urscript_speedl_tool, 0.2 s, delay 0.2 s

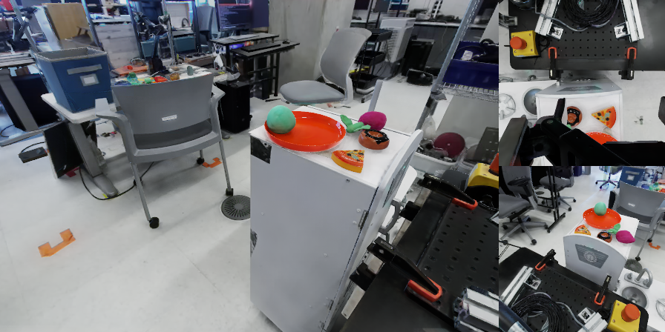R 292 -67 331, 19 97 -12, -71 5 -71, 88. Camera 265, 0 57 82, 100 0 0

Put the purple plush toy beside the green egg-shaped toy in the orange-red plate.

speedl(in_tool([-0.216, -0.055, 0.161, -0.11, -0.13, 1.06]), a=5)
rq_move(0)
